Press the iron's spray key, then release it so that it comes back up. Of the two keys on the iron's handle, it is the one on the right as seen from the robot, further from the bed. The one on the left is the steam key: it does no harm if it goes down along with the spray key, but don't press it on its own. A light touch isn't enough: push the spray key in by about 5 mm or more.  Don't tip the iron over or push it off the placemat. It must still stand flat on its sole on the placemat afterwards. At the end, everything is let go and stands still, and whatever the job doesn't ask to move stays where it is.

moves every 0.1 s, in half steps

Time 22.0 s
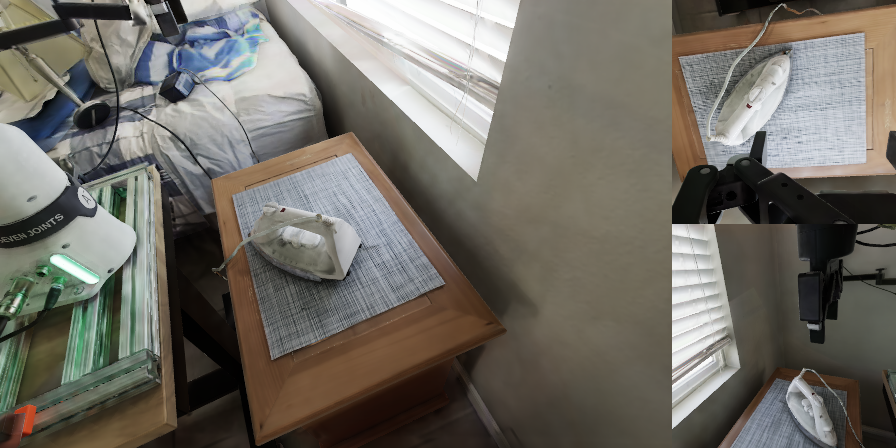C548 R432537378502599489477511597087e335447318

R508520488501506501460
R514540475502514504460
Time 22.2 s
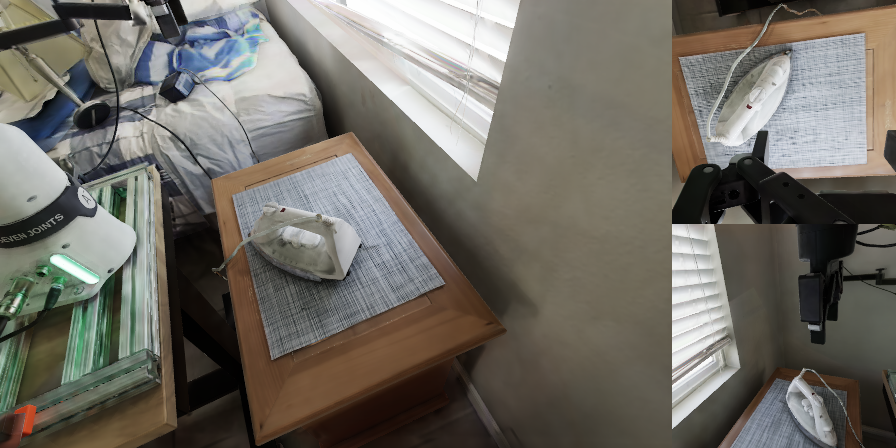C548 R432538378501599489477511597079e335446319

R523562462505522507460
R531576453506528508460
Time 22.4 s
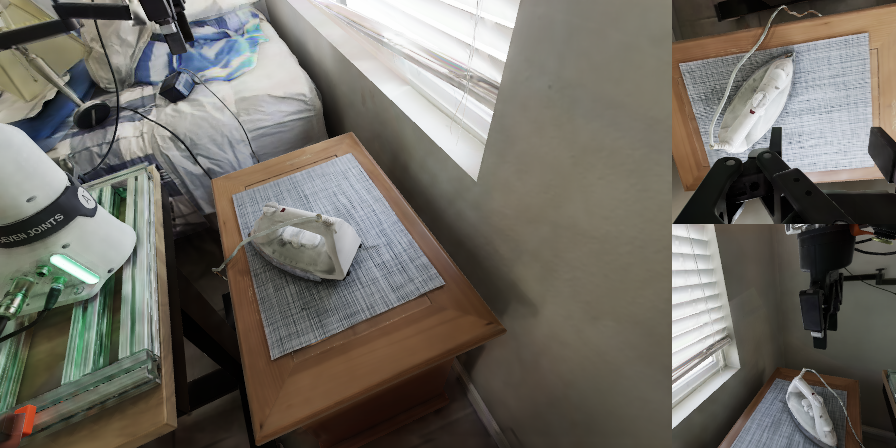C548 R433542375500599490481510598061e336446320

R537584450508532509460
R529568462506528508460
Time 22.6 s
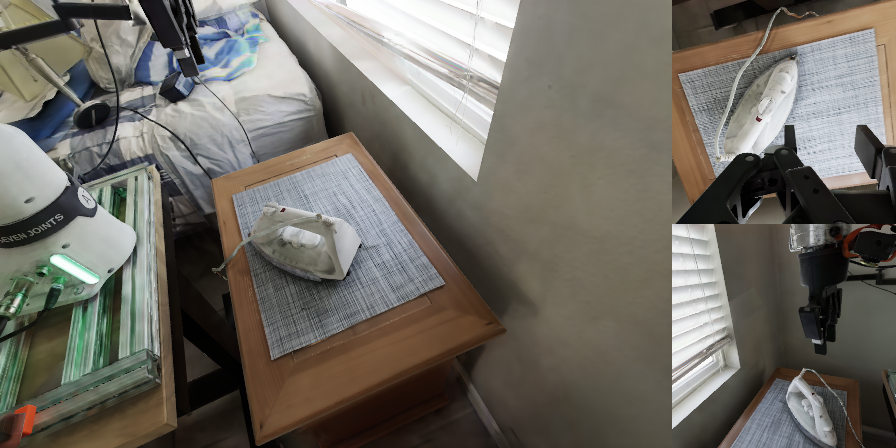C548 R435548371497600491487508599043e338444322

R529568464506528508460
R529570464506528508461
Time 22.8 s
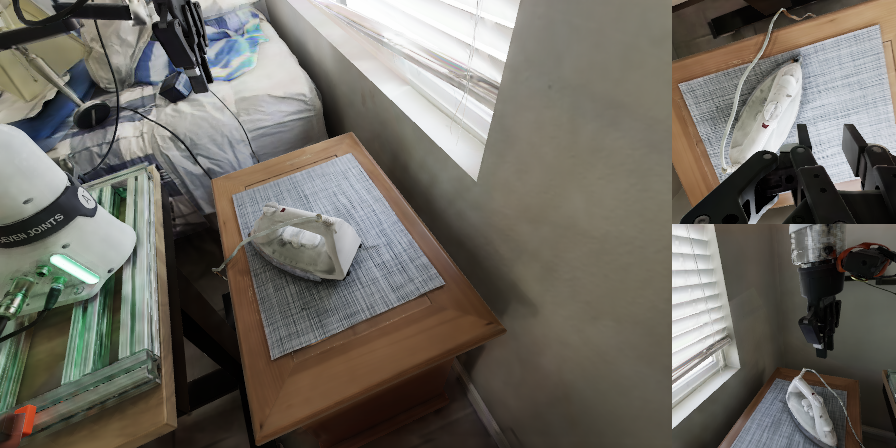C548 R437553368495600492493507599025e341442324

R532578461507532507470
R526566467507526507479
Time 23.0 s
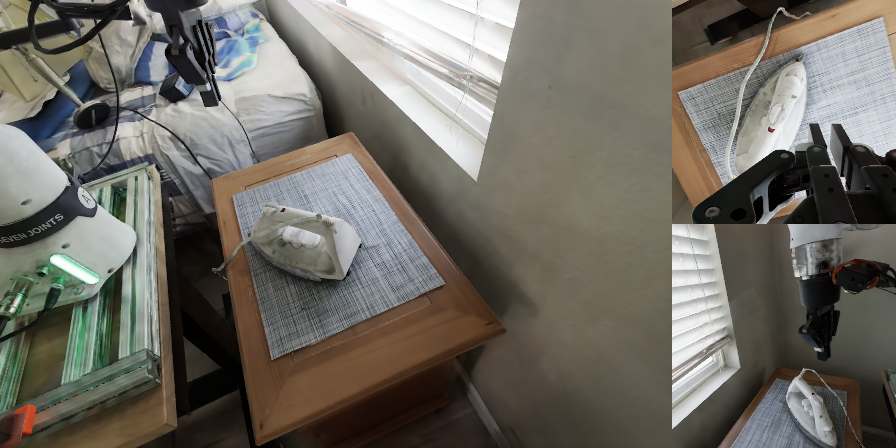C548 R439557366494600494498506600012e344441326

R524570467506528508488
R526574467506530508500
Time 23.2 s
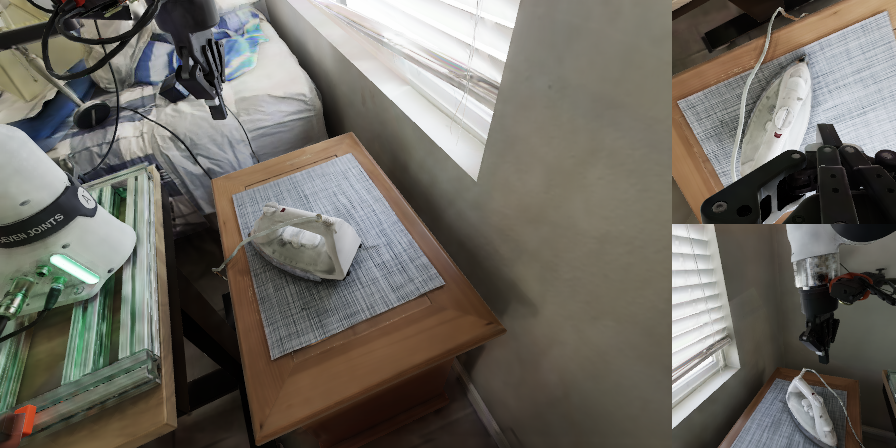C548 R441563363491600496505505600000e350439328

R529582464508532509500
R525570469506528508500
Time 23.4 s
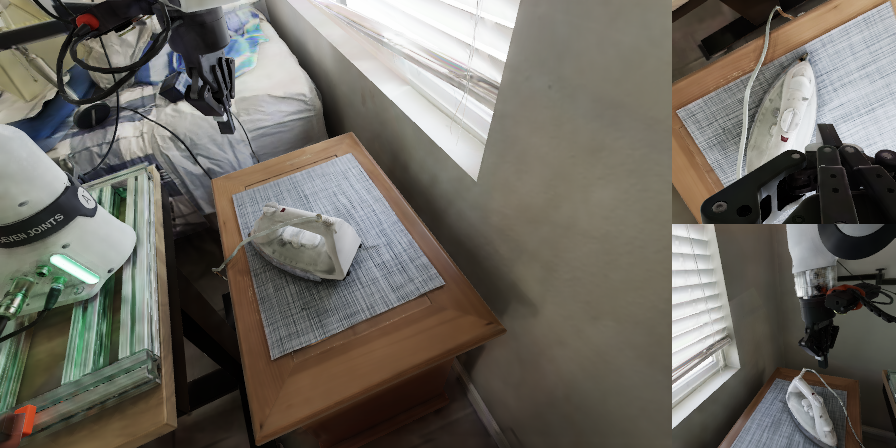C548 R442568360489599498511504599000e355437330

R525574469506528508500
R527580470506528508500
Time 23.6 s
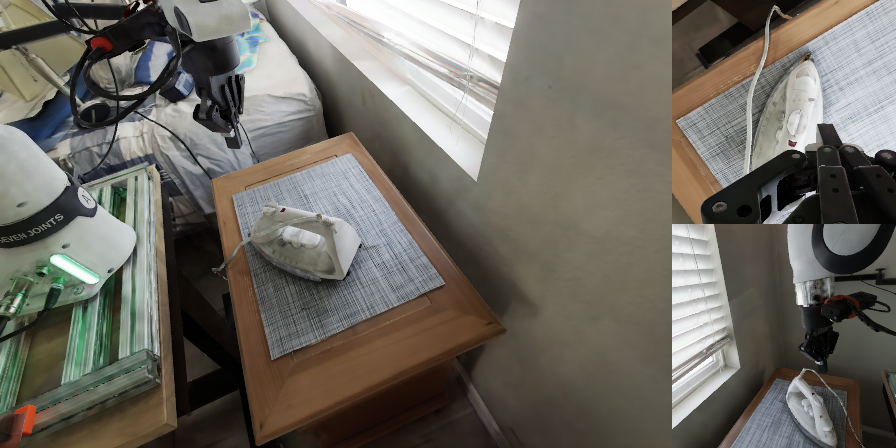C548 R444573358487599500517503599000e362436332

R525584469506530508500
R522574472505528510500
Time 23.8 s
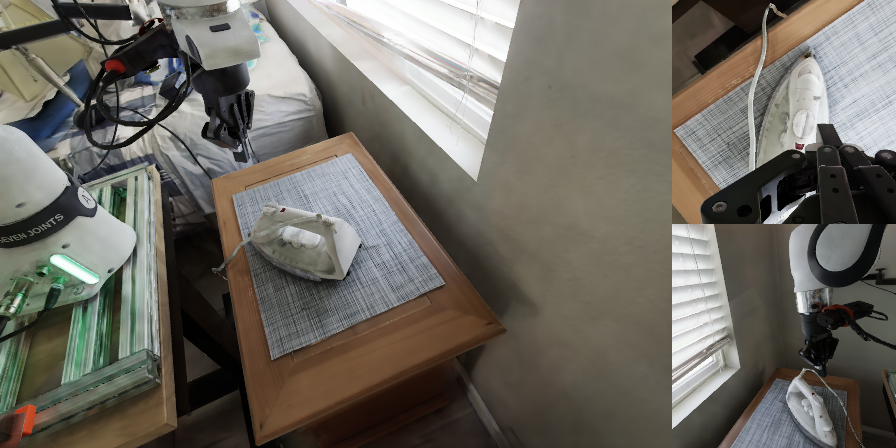C548 R445579356486599502523502597000e369435333

R518570476505524510500
R520560483505522507500
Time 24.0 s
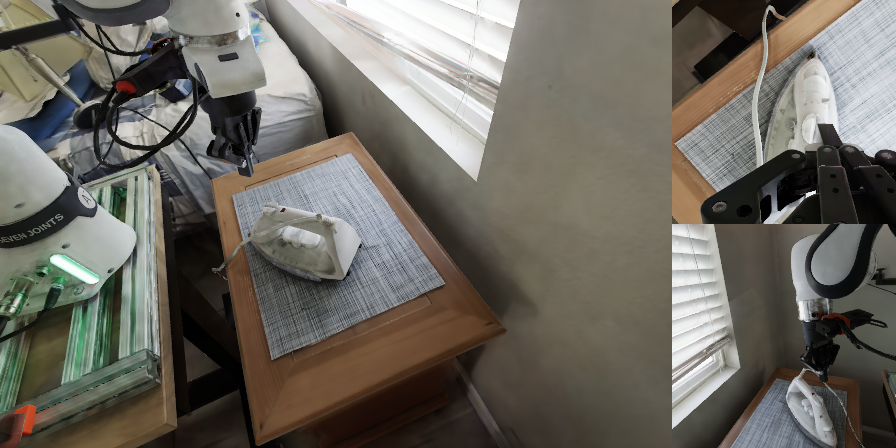C548 R445584354484599503528501596000e376435334

R523552489503520505500
R522544490504516504500
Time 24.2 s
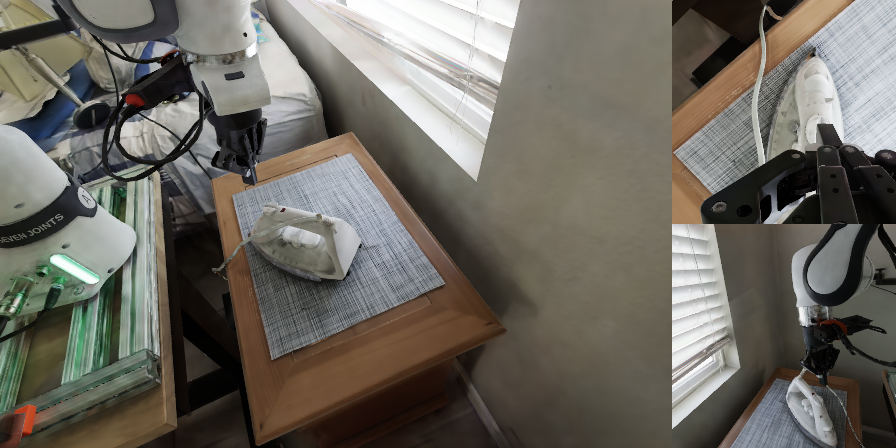C548 R446587353483598505532501595000e381435335

R521536492503514503500
R519524493503510503500
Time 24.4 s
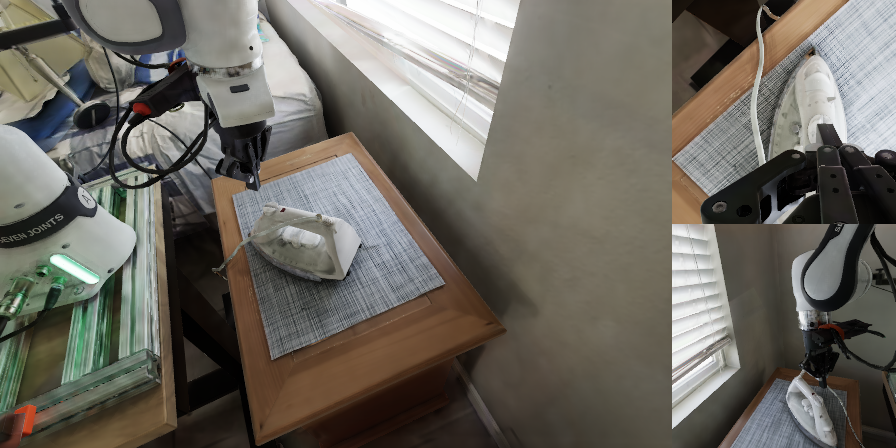C548 R446590353482598506535501594000e385435335

R517520493503508503500
R517518496503508503500
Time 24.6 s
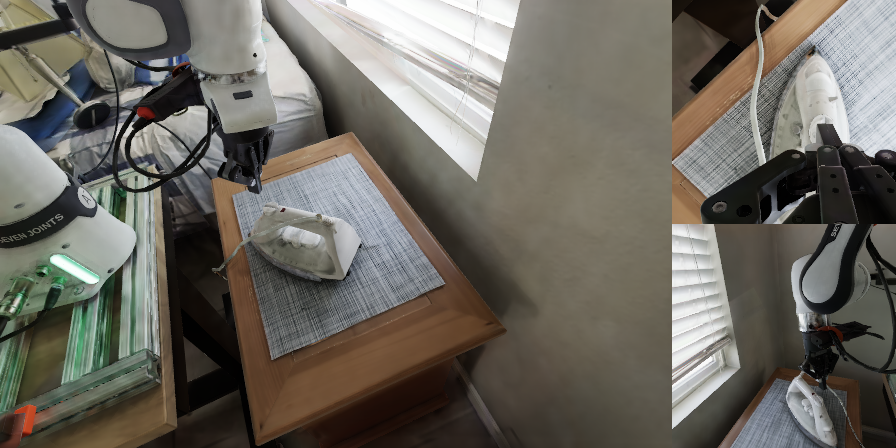C548 R446591353481598506536501593000e386436336

R515520495503508500500
R515522495503508500500
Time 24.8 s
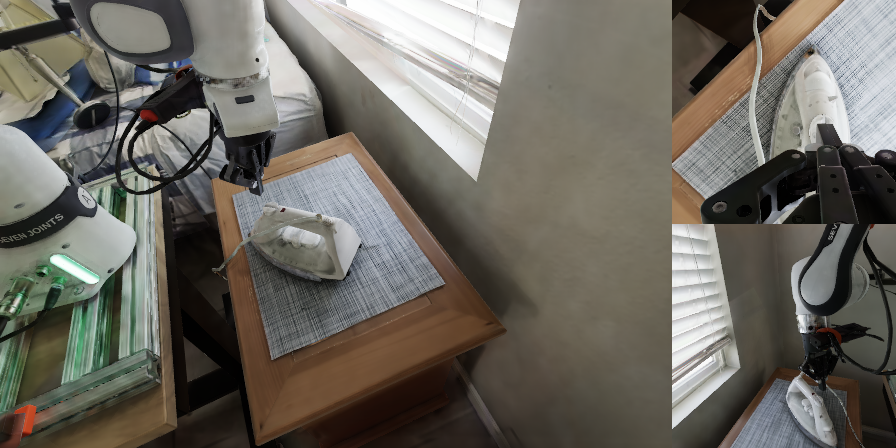C548 R446592353481598507537501593000e389436336

R514522494503508500500
R514516494501506501500
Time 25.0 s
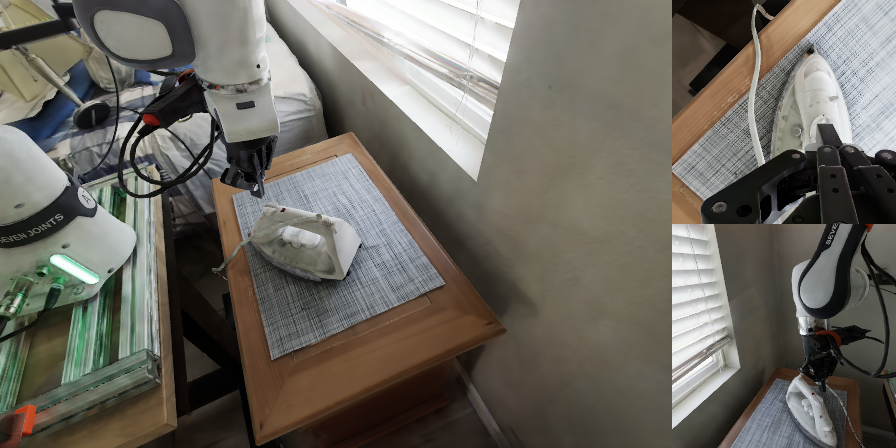C548 R446593352481598507538501592000e390436336

R514510494
R514506496
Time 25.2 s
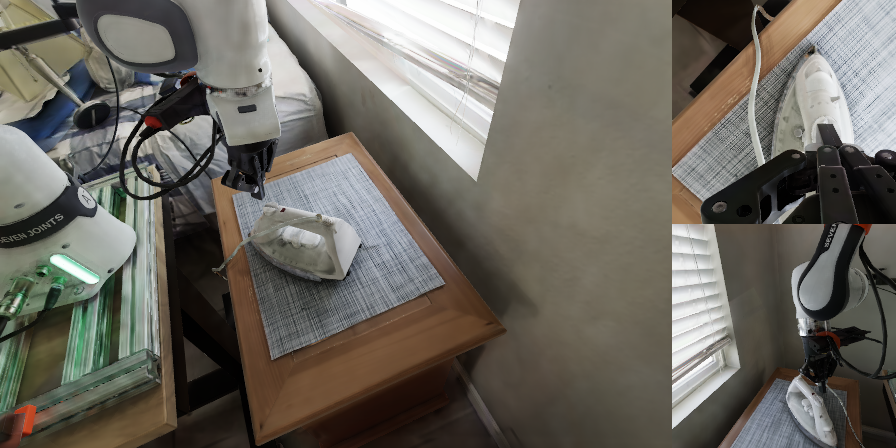C548 R446594352481598507539501592000e391436337

R514504496
R514502496
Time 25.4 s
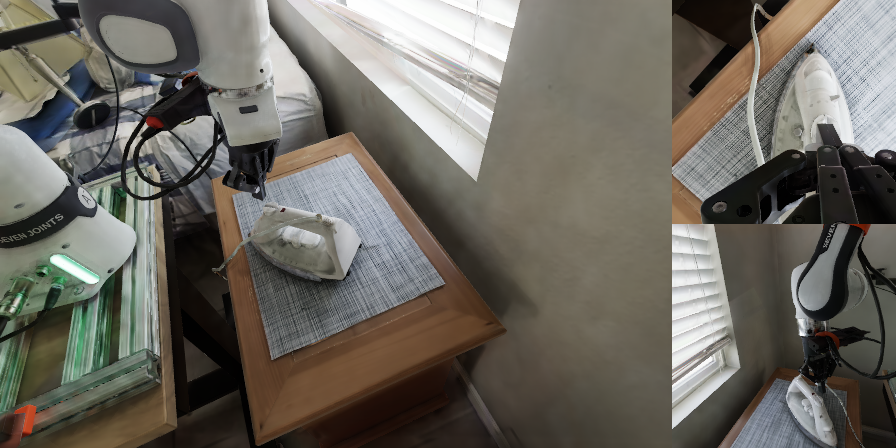C548 R447594352481598507539501592000e392437337

R511502497
R508502497
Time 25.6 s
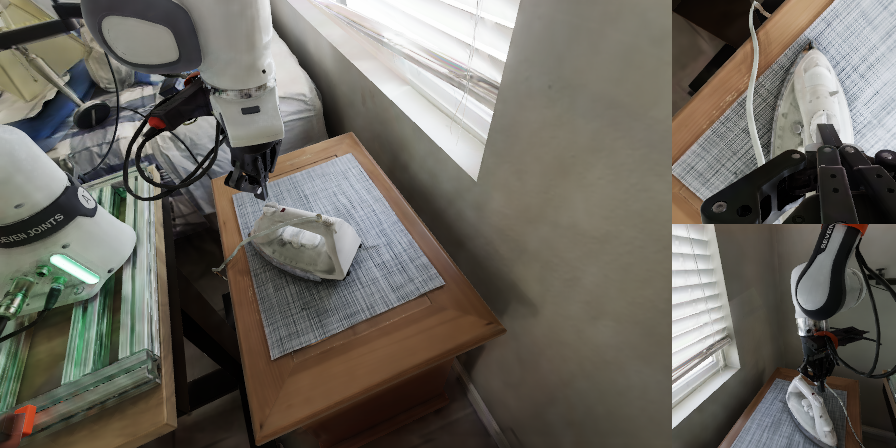C548 R448595352481598507540501592000e393437337

R504502498
hold
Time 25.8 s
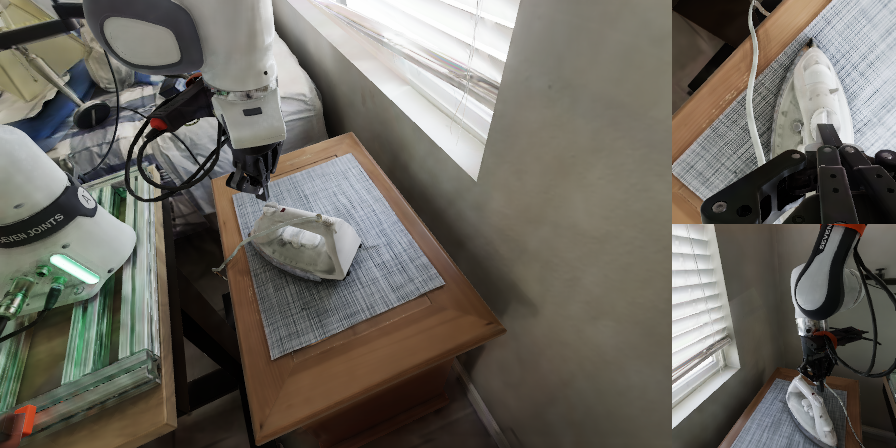C548 R448595352481598508540501591000e393437337

hold
hold
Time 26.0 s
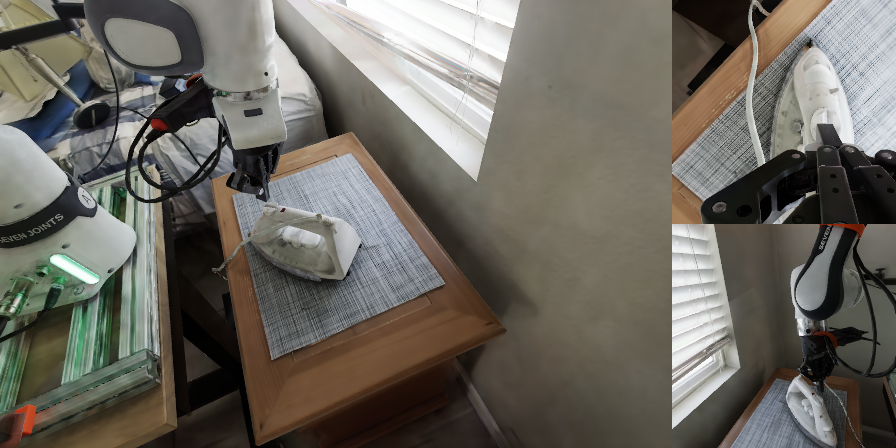C548 R448595352481598508540501592000e393437337

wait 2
R499502504
R499506510
R499510510
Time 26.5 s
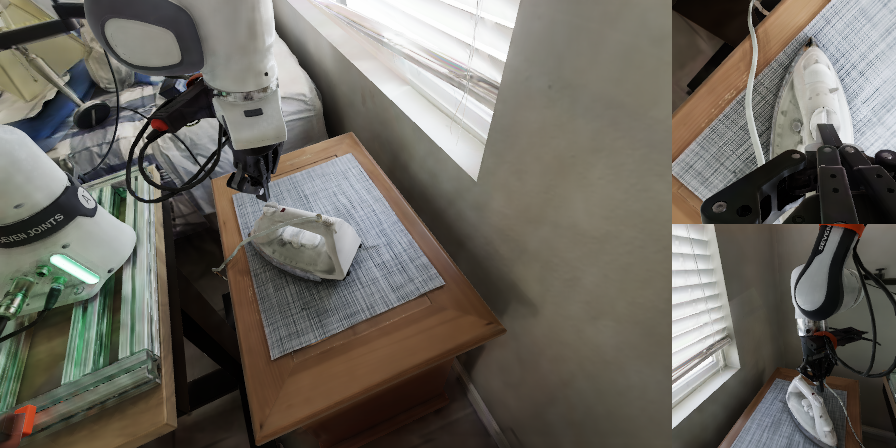C548 R449595352481598508540500591000e394437337

R496514513
R495518514
